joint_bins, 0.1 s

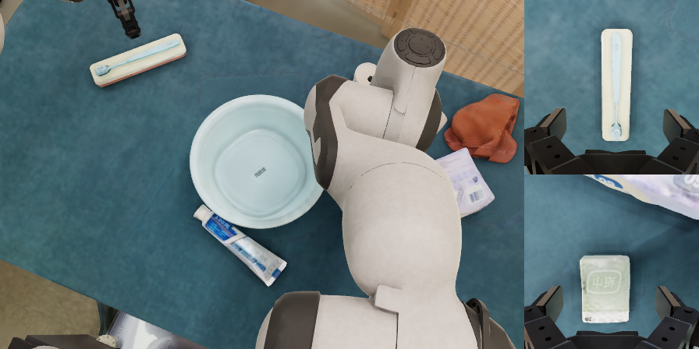R joints 18 37 -9 -101 6 137 75, 648 -141 61, -1 -2 -100, -91 40 0, 80. L joints 13 27 -4 -99 3 126 7, 657 361 173, 0 1 -100, -70 -71 -1, 85. Camera 234 -77 1030, 26 11 -96, 38 -93 0

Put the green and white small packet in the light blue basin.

128 128 128 128 128 128 128 241 128 128 128 128 128 128 128 255
